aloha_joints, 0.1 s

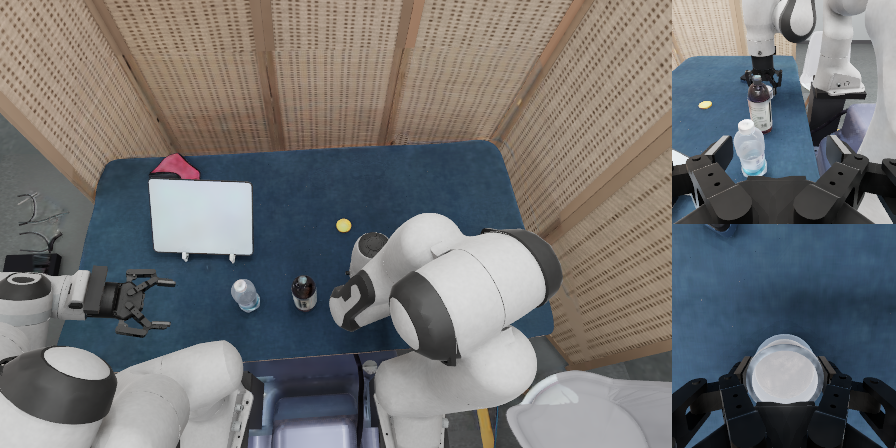R joints 6 0 18 -174 4 173 63, 269 -134 42, -1 0 -100, -100 -5 1, 58. L joints 18 -25 45 -158 -20 86 102, 179 318 260, 4 -91 -42, -100 -5 0, 85. Camera -82 -31 1149, 46 -3 -89, -2 -100 2
[0.320, -0.442, 0.784, -2.761, -0.348, 1.495, 1.780, 1.00, 0.106, -0.008, 0.314, -3.032, 0.061, 3.021, 1.096, 0.68]

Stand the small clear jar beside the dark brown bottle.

[0.320, -0.442, 0.784, -2.761, -0.348, 1.495, 1.780, 1.00, 0.092, 0.019, 0.304, -3.029, -0.017, 3.044, 1.151, 0.21]
